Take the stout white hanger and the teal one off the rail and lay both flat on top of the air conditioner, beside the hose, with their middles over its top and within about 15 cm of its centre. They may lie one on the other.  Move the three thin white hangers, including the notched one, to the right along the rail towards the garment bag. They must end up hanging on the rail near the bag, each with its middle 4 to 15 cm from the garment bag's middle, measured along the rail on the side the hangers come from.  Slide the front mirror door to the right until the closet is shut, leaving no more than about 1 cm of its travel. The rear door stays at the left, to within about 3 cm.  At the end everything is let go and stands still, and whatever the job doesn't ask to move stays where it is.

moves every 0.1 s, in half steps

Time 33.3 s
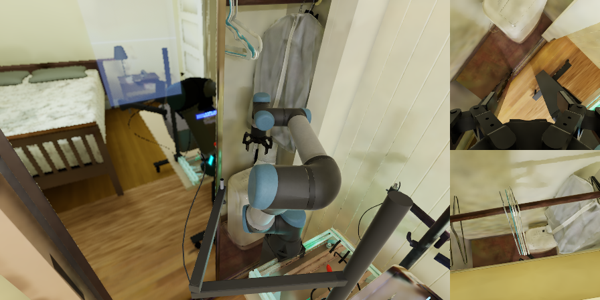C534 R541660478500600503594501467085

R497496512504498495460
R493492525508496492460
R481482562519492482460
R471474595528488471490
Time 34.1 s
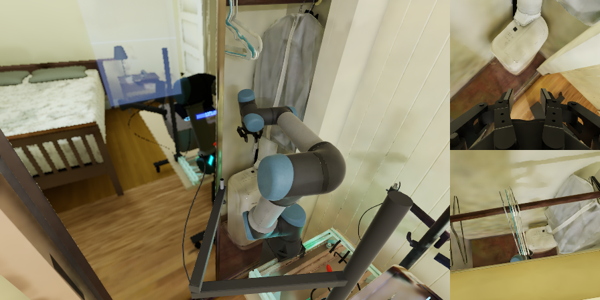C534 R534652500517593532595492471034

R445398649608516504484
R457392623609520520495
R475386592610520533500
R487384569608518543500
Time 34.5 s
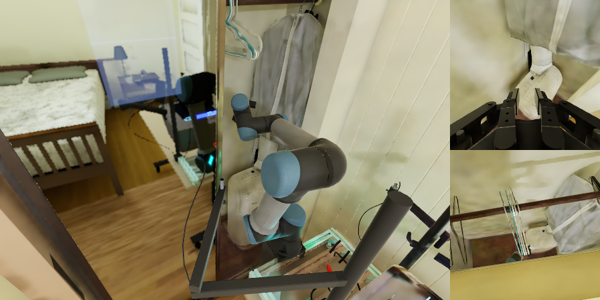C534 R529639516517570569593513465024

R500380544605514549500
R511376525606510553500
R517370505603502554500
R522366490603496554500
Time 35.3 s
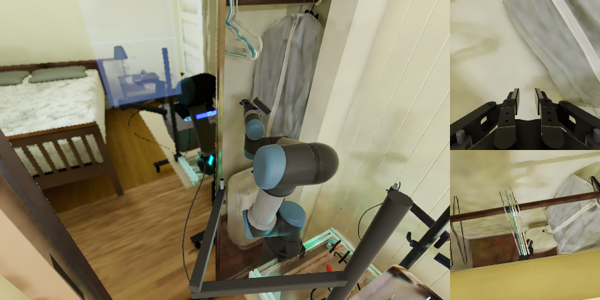C534 R533606517500494600574567504024

R534340399613472506500
R537336381617474493500
R540338365618482471500
R540342354617490453500
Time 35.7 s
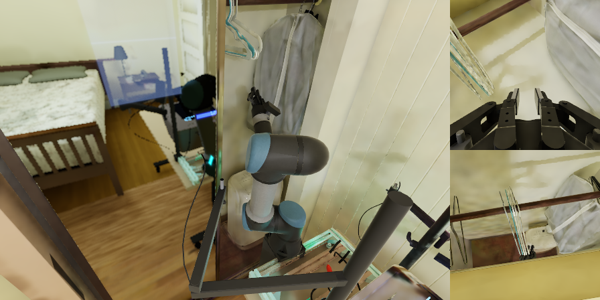C534 R538585504490447584571556543024

R537352361604502443500
R533362370592510436500
R525358398567514442500
R519348421549512449500
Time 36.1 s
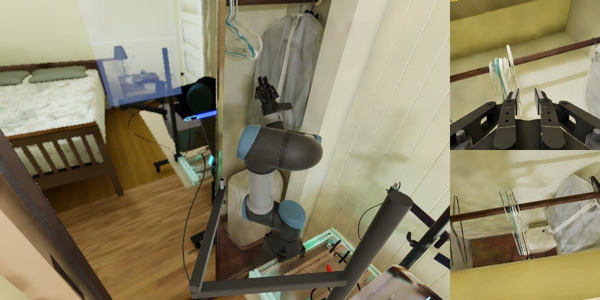C534 R542567489476422558581517556024

R512336448527510459500
R506324466511506470500
R503316479499502478500
R500312489492500483500
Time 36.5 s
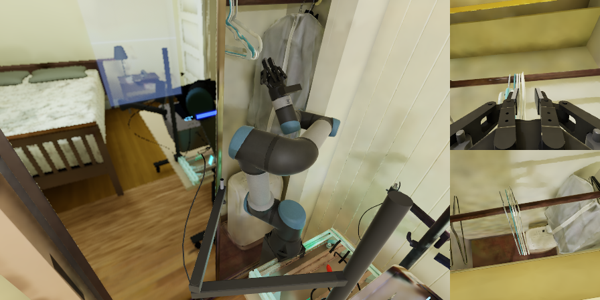C534 R544546484466422553584501555024

R494332499487498485500
R487354510485496489500
R474398528483494488500
R464436543481494487500
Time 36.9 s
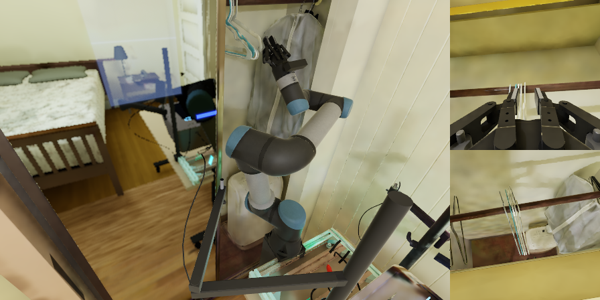C534 R542528485461427556583499556024

R462466551483494488500
R461488553484494491500
R471496542488494493500
R481502529493496497500
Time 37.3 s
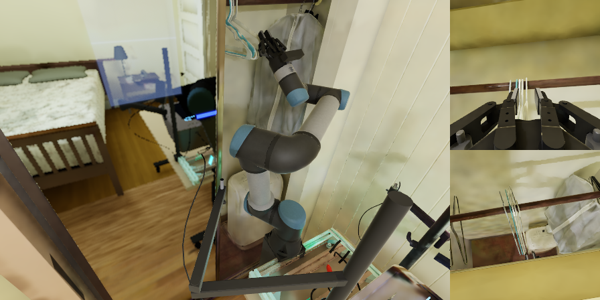C534 R538525491457432560582499558024

R488502517495498498500
R493502510
R498502505
R498502504
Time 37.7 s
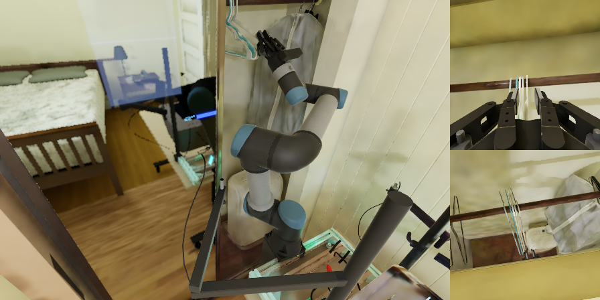C534 R537525492456434561581500558024

hold
hold
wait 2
R496506498500502500500
R490510498500506500500
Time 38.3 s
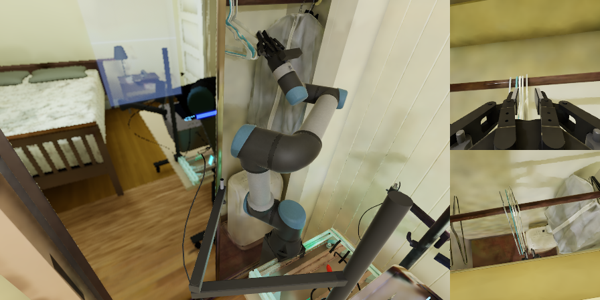C534 R537525492456434561581500558024

R485520504
R482528512
R482530516
R482532521
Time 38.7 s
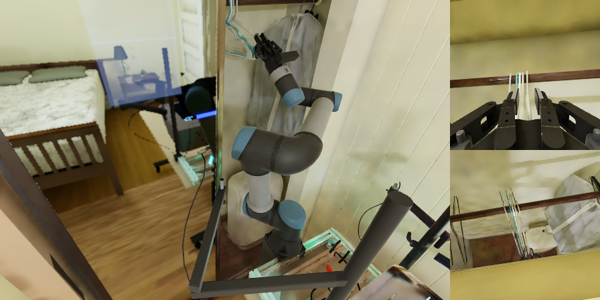C534 R535528494457434562582500557024

R486526516
R493518512
R495512507500500500476
R498506504500500500476
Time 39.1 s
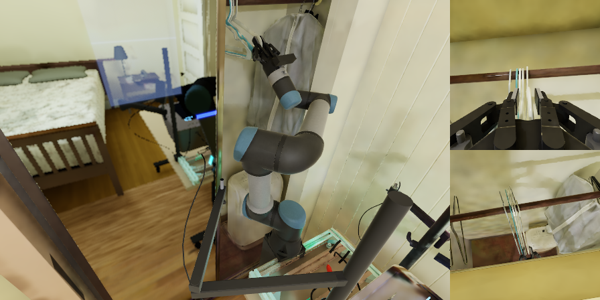C534 R533531495457434562583500556024

R499504502500500500476
hold
R502502501500500500485
R502500501500500500492
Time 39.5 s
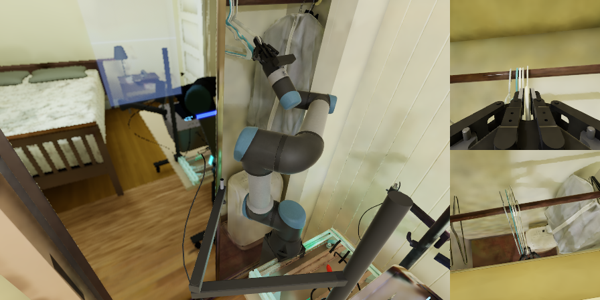C534 R533531495457434562583499556008

R502500501500500500492
R500500500500500500492
R499488502503502503492
R496474505505504504492
R496464505510508507492
R497456503514510508492
R503468493519512511492
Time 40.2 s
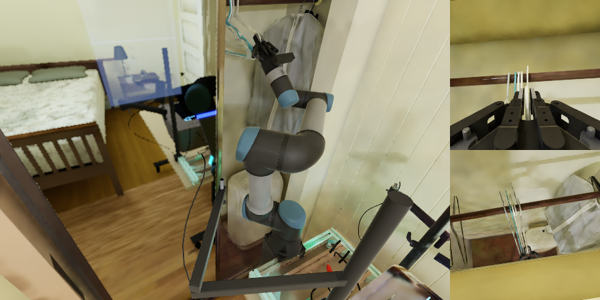C534 R533528496461431561584500554008

R510484483521514512492
R517506471523518512492
R524522460523520512492
R532550448521524512492
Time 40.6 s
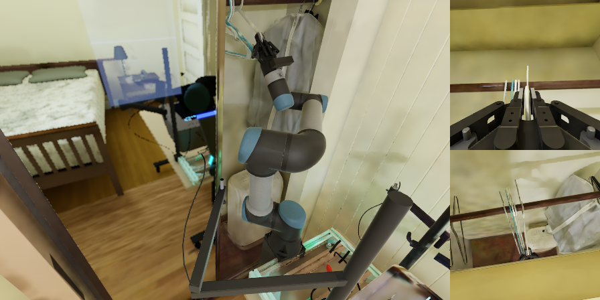C534 R535528494468424557588499548008

R538570438519526511492
R539608445512522507492
R540640454507516503492
R529670474500512500492
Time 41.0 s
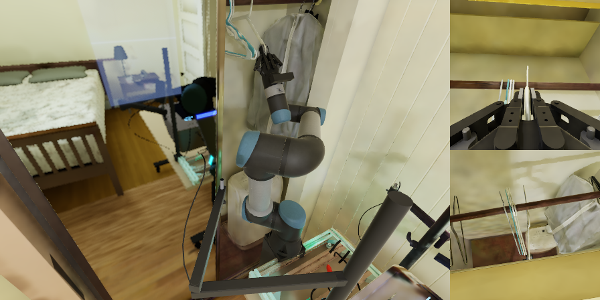C534 R540540488476420555592500540008

R517692490495508498492
R501708507491504496492
R492720518489502495492
R484726526487500494492
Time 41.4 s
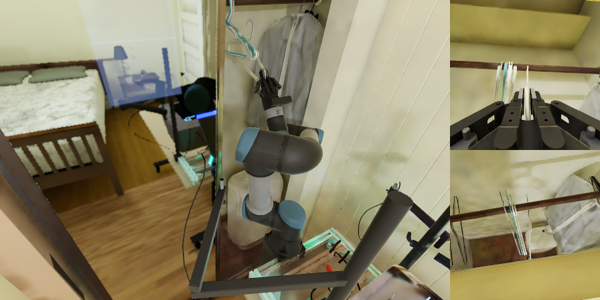C534 R541564488476422558593500538008

R482730531485500494492
R483732534484498497492
R484734537481496503492
R493736541477492518492
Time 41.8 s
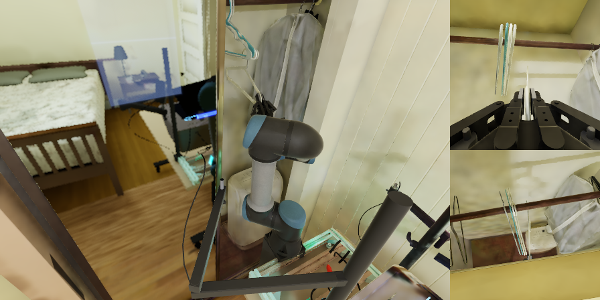C534 R540592493475426563592502539008

R502738545470488533492
R510740546465484546492
R517744547460482557492
R520746544457482562492
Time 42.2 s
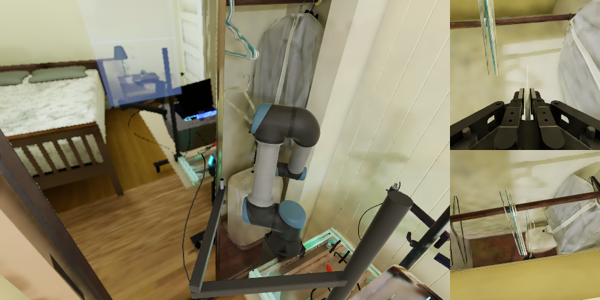C534 R541621499483432572588523542008

R522748540454484565492
R523750536454486565492
R522752534452486564492
R524752530453488562492
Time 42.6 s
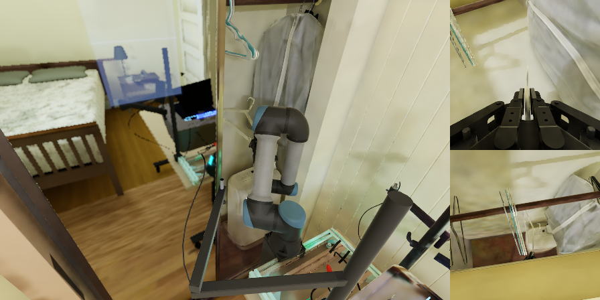C534 R544651504495444583575553540008

R525754527451490561492
R526754525452494560492
R529754524453496558492
R531754524455498557492
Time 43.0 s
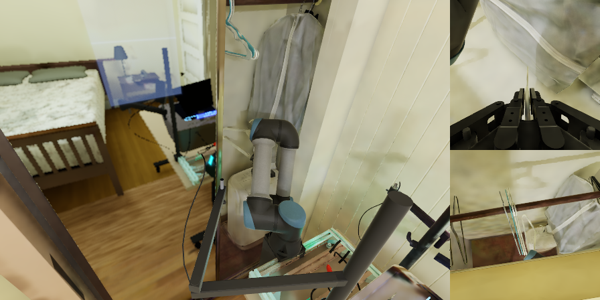C534 R547681508504462592557577529008

R533754523458500556492
R534754526461500555492
R538754528466502553492
R541752531470504552492
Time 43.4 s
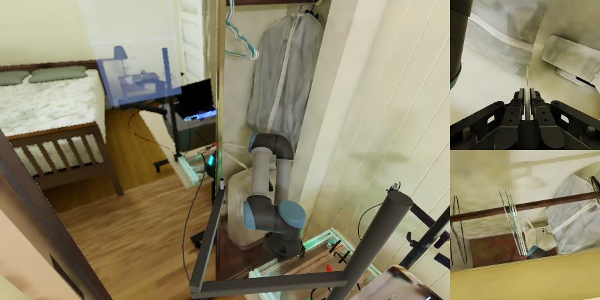C534 R551711511510480597538591515008

R546750535475506552492
R549748543482506551492
R553746549486508551492
R557738554493508550492
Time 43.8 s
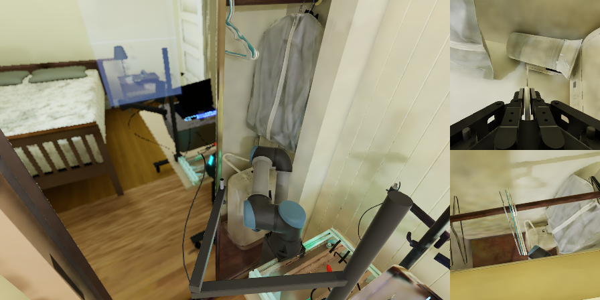C534 R557741516516491598517598506008

R559732554498510545492
R558708543500510535492
R554686531500510524492
R542652519501508513492
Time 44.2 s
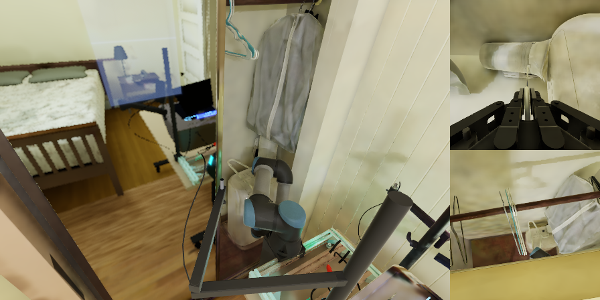C534 R563767522520495598502600505008

R530626511501506507492
R519598506
R511578505
R505552502
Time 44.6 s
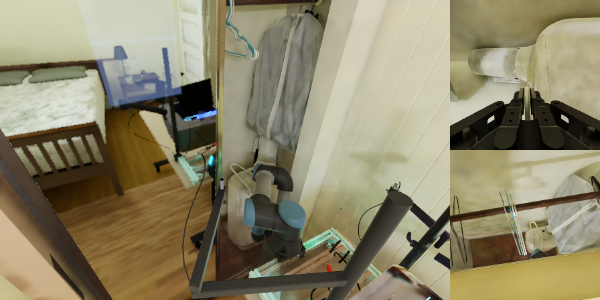C534 R566780523523495597500600505008

R504534502
R502518501
R502510501
R501504503
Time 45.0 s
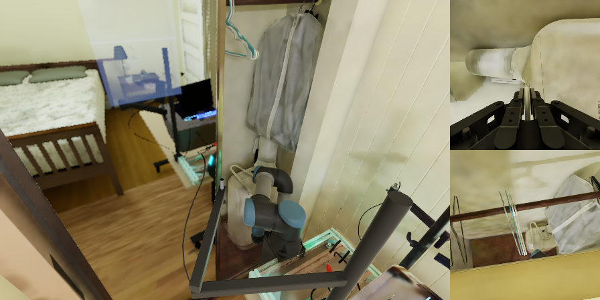C534 R566783523523495597500600505008

hold
hold
hold
hold
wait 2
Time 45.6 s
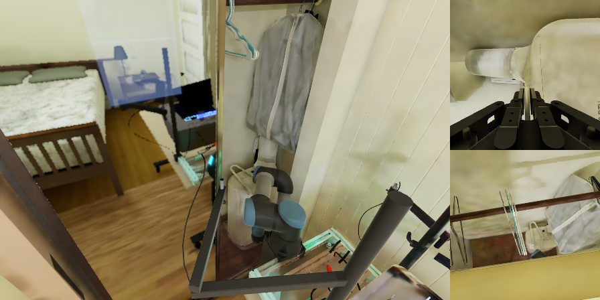C534 R566783523523495597500600505008

R499500497500500500540
R499500497500500500540
R499500497500500500540
R499500497500500500540
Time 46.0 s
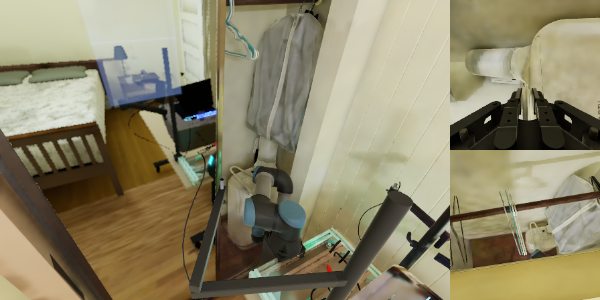C534 R566783523523495597500600505022

R499500497500500500540
R499500497500500500538
R496502483501502503524
R493502471503502503520
